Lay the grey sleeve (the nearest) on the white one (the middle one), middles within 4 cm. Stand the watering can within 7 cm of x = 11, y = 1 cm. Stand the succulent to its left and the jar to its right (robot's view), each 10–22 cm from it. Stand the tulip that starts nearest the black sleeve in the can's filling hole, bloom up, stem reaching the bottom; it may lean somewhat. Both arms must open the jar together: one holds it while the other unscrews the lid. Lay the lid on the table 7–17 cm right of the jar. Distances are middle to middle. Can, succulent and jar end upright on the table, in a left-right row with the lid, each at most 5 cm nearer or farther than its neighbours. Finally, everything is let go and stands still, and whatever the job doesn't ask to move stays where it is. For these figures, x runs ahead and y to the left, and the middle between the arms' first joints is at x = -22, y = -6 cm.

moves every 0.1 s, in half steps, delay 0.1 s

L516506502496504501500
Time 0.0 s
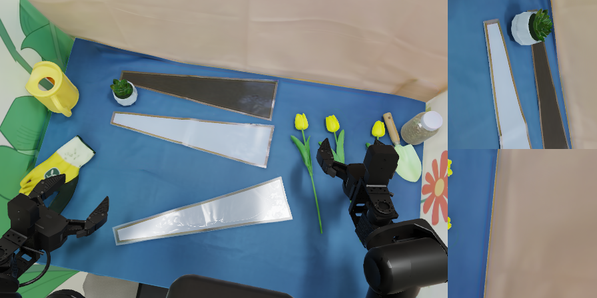C574 R575718324500558581600502498108e574711203 L428721297536559572589501455108e408676167

L533512504492508503500
L556514508490512503500e439496539
L568518509488516504500e427502555
L573524504484518504500
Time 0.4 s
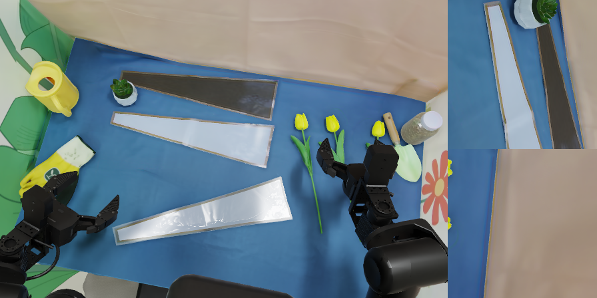C574 R575718324500558581600502498108e574711203 L437725298539566565586500449108e401678174

L574522506486518504492
L575516506491520505492
L575518504489520506494
L553510503492514503500
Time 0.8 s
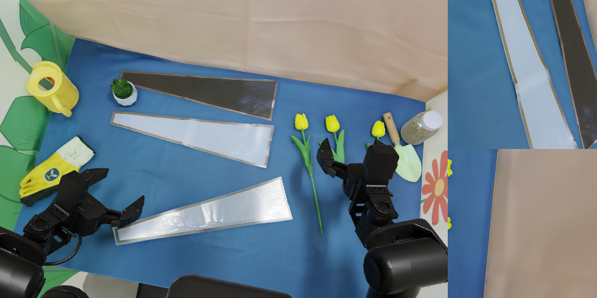C574 R575718324500558581600502498108e574711203 L450729298543573554580497440102e392682187

L551508503495516505495e471516571
L564518495491520507495e470518593
L570518496491524507500
L544508500497514505500
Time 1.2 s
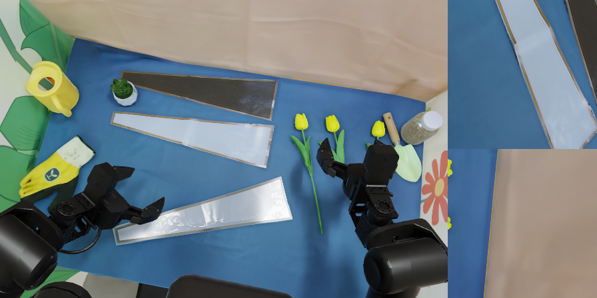C574 R575718324500558581600502498108e574711203 L464733297547578541570496429096e386688207

L544508498497516506500
L561516488493522509500e496512600
L567514491493524509500e501512609
L561516488493524511500
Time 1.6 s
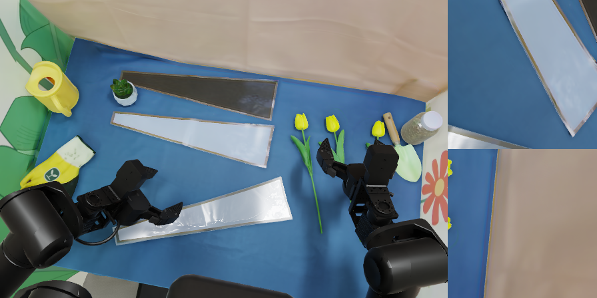C574 R575718324500558581600502498108e574711203 L474736295547583531560496420095e387692225

L566514483496526513500
L560510484497524508500
L558510484497524510500
L555512476496526515500e521468620
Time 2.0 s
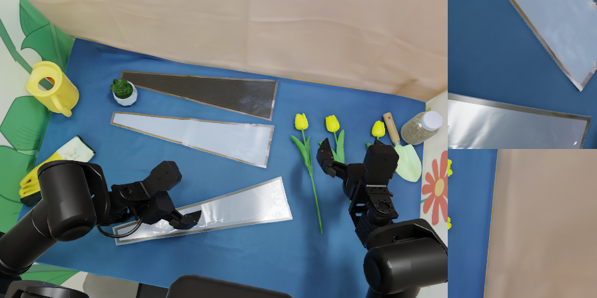C574 R575718324500558581600502498108e574711203 L485739291545587522548497412095e392695242

L544510486498522514500e524470604
L537510489500518512500
L534508485499516510500
L528506486499514508500e527482553
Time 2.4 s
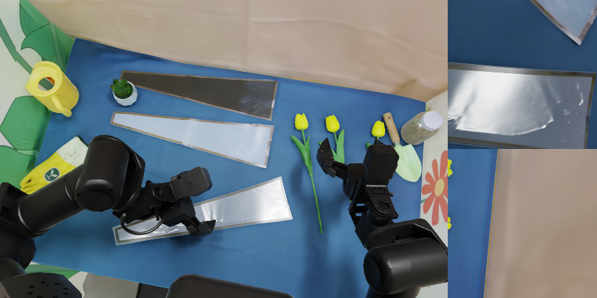C574 R575718324500558581600502498108e574711203 L494741287540591514534499406095e398691260

L521506491499512506500e518478546
L515504492499510506500
L511502494499506504500
L512504496501504504500
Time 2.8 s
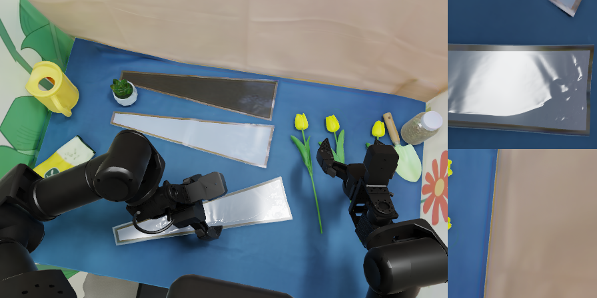C574 R575718324500558581600502498108e574711203 L498742284536593510527499404095e402688269

L509504495501504504500e500472528
L509502493498506502500e496466531
L504502499501506504500
L508502497
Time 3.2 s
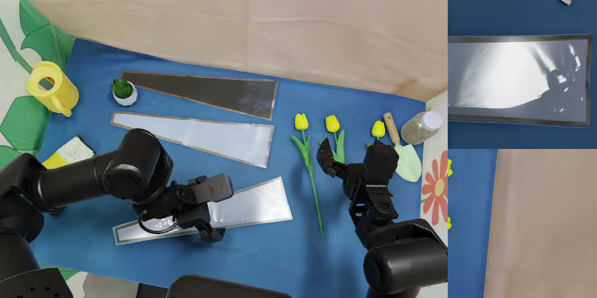C574 R575718324500558581600502498108e574711203 L500742283535594508523500403095e404684274

L507502495500504502500
L504502497e498478518
Le494476515
hold
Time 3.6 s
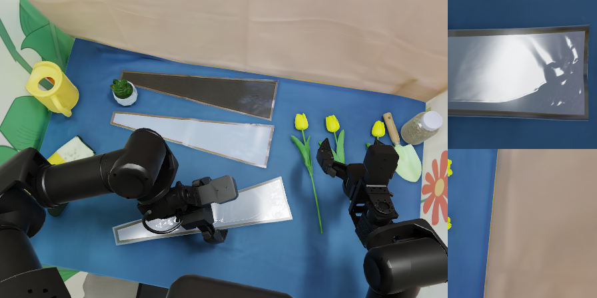C574 R575718324500558581600502498108e574711203 L501742283534594508522500402095e405683276

hold
hold
hold
L502504500
L502508500
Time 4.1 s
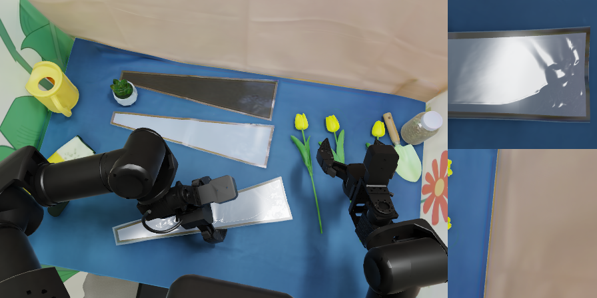C574 R575718324500558581600502498108e574711203 L501743283534594508522500402095e404682276

L502510498
L501510496e490474514
L501510496e490468517
L496510501
